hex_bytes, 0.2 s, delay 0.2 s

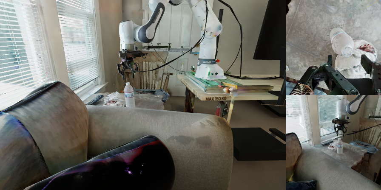R -98 239 993, 2 100 2, -96 2 -28, 62. Camera 469, 0 34 94, 100 0 0

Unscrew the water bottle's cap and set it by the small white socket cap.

8008008668008008004C6
